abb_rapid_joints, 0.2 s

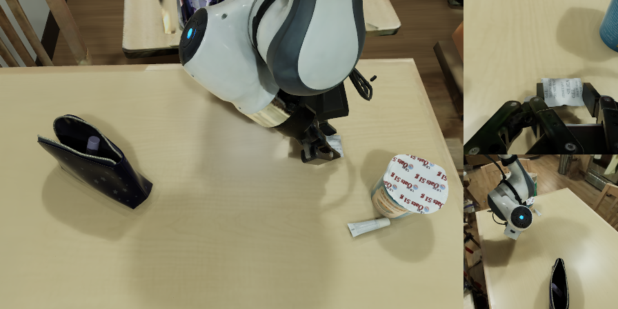R joints -15 27 7 -136 70 136 25, 458 62 23, 10 69 -72, 99 -13 1, 48. Camera 731 -159 550, -46 6 -89, 11 99 0
MoveAbsJ [-15.0,27.2,6.7,-136.3,70.4,136.4,24.9], vmax, fine, tool0;
g_MoveTo 47.8;

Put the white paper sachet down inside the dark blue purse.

MoveAbsJ [-14.0,16.0,3.0,-137.5,51.7,130.7,36.7], vmax, fine, tool0;
g_MoveTo 7.6;
